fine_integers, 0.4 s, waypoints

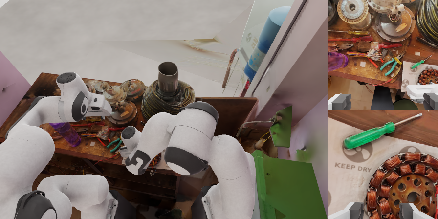R 240 98 44, -1 -9 -100, 4 -100 9, 41. L 333 300 319, 2 -1 -100, -1 -100 1, 78. Camera -167 -43 1105, 56 0 -83, -3 -100 -2
23978,9846,4412,30520,618,-118,4117,33298,30008,31908,31299,-198,236,7800

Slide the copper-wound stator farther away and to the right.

23946,10003,2554,30528,299,-129,4427,33299,30008,31909,31299,-199,237,7800
